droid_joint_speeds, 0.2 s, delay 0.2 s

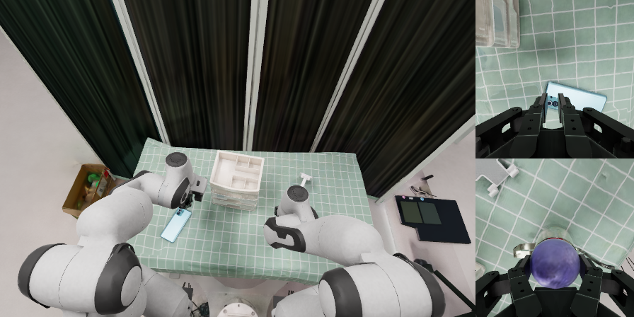R joints 22 -16 -13 -170 -9 154 35, 314 -186 100, -1 0 -100, -89 -46 0, 58. L joints -22 -19 18 -159 10 141 40, 371 218 163, 0 1 -100, -99 12 0, 15. Camera -89 -6 1210, 56 3 -83, 8 -100 2

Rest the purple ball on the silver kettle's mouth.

[-0.02, -0.20, 0.02, 0.02, -0.02, -0.22, 0.02, 0.00, 0.00, 0.00, 0.00, 0.00, 0.00, 0.00, 0.00, 0.83]
